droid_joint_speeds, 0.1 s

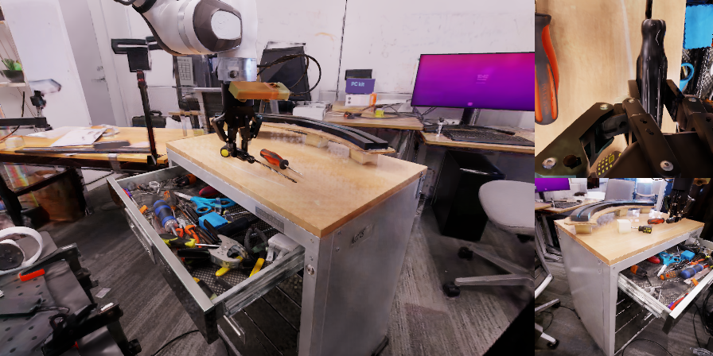R joints -14 16 15 -116 -4 129 -77, 587 6 54, -2 2 -100, -99 16 2, 25. Camera 177 -492 263, 66 64 -40, 69 -72 0

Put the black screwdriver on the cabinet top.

[0.00, 0.06, -0.01, -0.01, -0.03, 0.07, 0.00, 1.00]
